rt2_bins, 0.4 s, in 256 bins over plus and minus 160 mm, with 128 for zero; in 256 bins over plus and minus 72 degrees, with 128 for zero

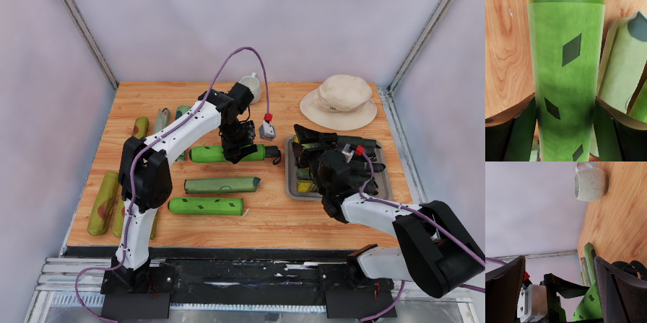R 370 -163 181, 98 10 -14, -14 -4 -99, 69. L 364 26 106, 3 -32 -95, -100 -9 0, 53. Camera -110 -2 859, 51 1 -86, -1 -100 -2

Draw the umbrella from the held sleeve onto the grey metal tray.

0 126 147 128 128 128 133 52 126 123 135 127 126 127 186
